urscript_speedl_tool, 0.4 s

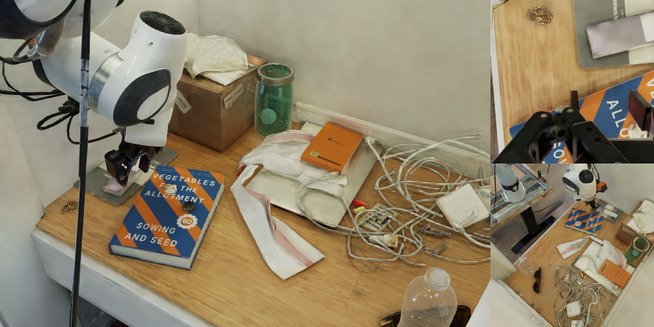R -220 570 690, -30 94 14, 58 6 81, 53. Camera 662, 0 62 78, 100 0 0

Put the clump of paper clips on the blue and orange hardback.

speedl(in_tool([0.081, -0.085, 0.047, 0.06, 0.37, -0.27]), a=5)
rq_move(98)
